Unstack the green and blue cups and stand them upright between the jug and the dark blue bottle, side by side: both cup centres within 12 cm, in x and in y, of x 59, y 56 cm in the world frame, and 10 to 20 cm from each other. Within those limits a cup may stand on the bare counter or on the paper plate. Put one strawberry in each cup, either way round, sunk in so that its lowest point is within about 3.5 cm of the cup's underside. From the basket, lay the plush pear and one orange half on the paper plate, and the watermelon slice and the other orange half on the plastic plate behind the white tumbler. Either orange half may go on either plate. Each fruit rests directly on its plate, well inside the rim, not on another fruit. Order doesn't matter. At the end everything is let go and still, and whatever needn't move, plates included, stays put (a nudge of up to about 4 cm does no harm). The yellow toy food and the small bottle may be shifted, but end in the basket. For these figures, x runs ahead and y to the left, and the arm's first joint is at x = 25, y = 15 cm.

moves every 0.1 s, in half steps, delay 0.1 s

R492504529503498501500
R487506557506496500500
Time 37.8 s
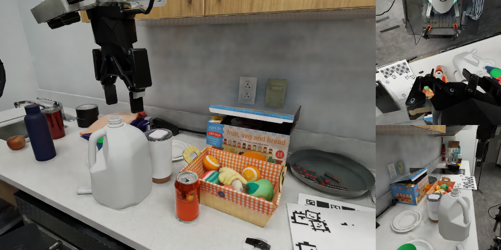C521 R472532350501600497429503571088e390446266

R479508586509496501500
R484506576507498501500
R483506580508498503500
R484508587508500503500
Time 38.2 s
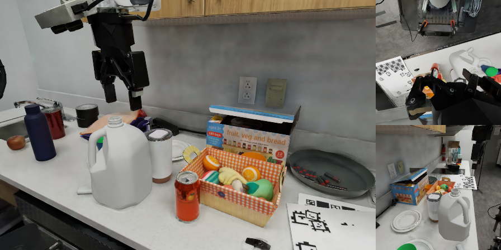C521 R470534358502600500427501568088e393445268

R482508598510498503500
R485506580508500503500
R484508582508500503500
R482510587510500503500
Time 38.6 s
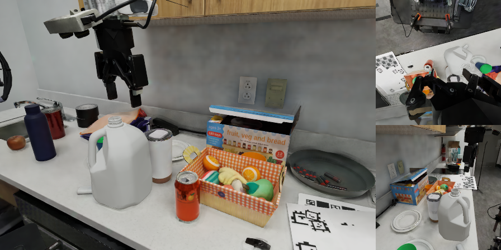C521 R467535370501600504426499567088e397444272

R478510598510498503500
R481508579508500503500
R479512580506500504460
R479514585505502502460
